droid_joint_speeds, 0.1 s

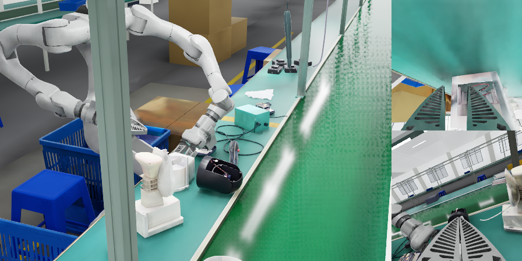R joints -172 -1 5 -149 26 12 13, 293 -223 219, 97 10 -21, 2 -93 -36, 0. L joints 19 32 101 -78 143 7 55, 358 -108 32, -37 -67 -64, 88 -47 -1, 51. Camera 1085 -1673 888, -35 86 -38, 93 38 0

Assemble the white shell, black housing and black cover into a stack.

[0.00, 0.00, 0.00, 0.00, 0.00, 0.00, 0.00, 1.00, -0.34, 0.08, 0.36, -0.01, -0.27, 0.21, 0.02, 0.57]
